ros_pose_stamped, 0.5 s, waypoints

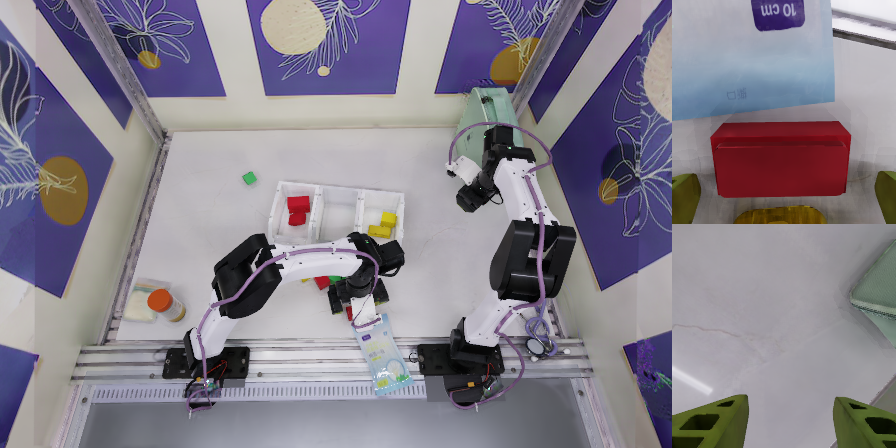R 382 -372 135, 29 -5 -96, 63 -75 23, 40. L 130 -62 27, -16 -2 -99, -21 98 2, 86. Camera -164 -11 946, 50 0 -86, -1 -100 -1
right_pose: {position: {x: 0.3815, y: -0.3715, z: 0.1352}, orientation: {x: 0.926, y: 0.348, z: 0.127, w: 0.074}}
right_gripper: {position: 0.0405}
left_pose: {position: {x: 0.1297, y: -0.0624, z: 0.0268}, orientation: {x: 0.106, y: -0.991, z: 0.000, w: 0.083}}
left_gripper: {position: 0.0861}

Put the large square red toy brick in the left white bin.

right_pose: {position: {x: 0.3816, y: -0.3715, z: 0.1352}, orientation: {x: 0.926, y: 0.348, z: 0.128, w: 0.074}}
right_gripper: {position: 0.0404}
left_pose: {position: {x: 0.1245, y: -0.0662, z: 0.0132}, orientation: {x: 0.101, y: -0.991, z: 0.004, w: 0.087}}
left_gripper: {position: 0.0866}
